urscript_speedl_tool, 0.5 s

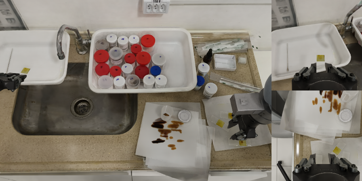R 297 752 214, -7 100 -2, -3 2 100, 33. L -378 714 396, 13 76 63, 98 0 -21, 24. Camera 836, 0 90 43, 100 0 0

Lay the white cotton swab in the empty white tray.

speedl(in_tool([-0.086, -0.015, 0.042, -0.03, -0.10, 0.10]), a=5) # right
rq_move(172) # right
speedl(in_tool([0.028, -0.114, 0.053, 0.18, 0.06, -0.20]), a=5) # left
rq_move(223) # left
